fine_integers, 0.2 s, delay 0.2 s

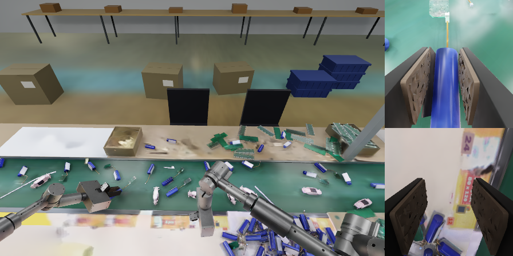R 394 -47 94, 1 0 -100, 100 9 1, 37. L 574 377 42, 54 -54 -65, -71 -70 -1, 22. Base. Camera 83 0 890, 75 -1 -66, -1 -100 0
39395,-4717,9438,21076,23169,162,3735,57435,37701,4163,23953,-10030,11137,2188,0,0,0

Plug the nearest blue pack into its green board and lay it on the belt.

39412,-4703,9438,21096,23173,163,3748,57379,37756,3423,23947,-10030,11143,0,0,0,1
